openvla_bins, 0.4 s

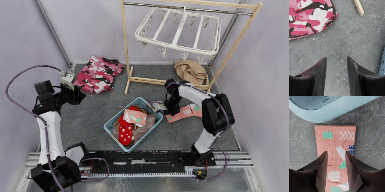R 167 104 950, -23 64 73, -33 -76 56, 29. L -330 -12 798, 37 -41 83, 91 35 -23, 32. Camera 891, 2 -57 -82

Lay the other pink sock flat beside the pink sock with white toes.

84 108 98 123 119 144 88 128 128 128 128 128 128 93
